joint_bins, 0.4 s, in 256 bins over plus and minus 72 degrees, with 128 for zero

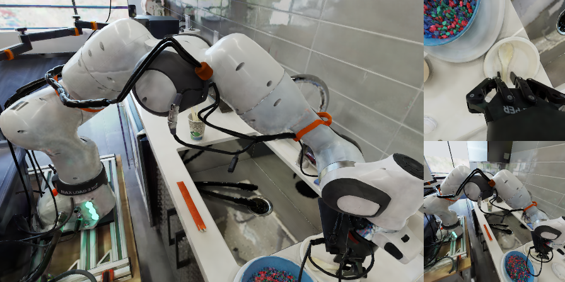R joints -37 51 1 -78 0 129 -1, 586 -430 199, -2 2 -100, 58 82 0, 34. Camera 125 -607 806, 33 75 -57, 93 -37 5

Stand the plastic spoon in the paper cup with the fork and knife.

128 128 128 129 128 127 128 0
